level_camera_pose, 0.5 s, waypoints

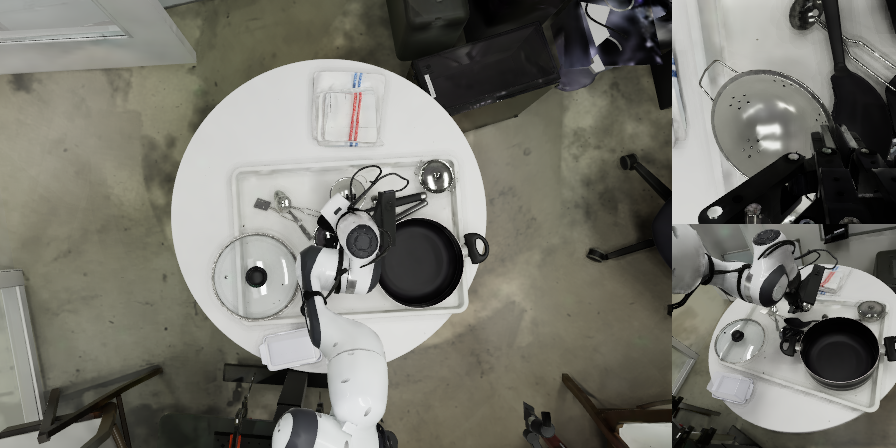R 36 1424 90, -5 97 25, 2 25 -97, 7. Camera 1526, 0 100 4, 100 0 0
R509856273495597525502525403007

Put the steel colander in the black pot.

R532837253506597523464524410000
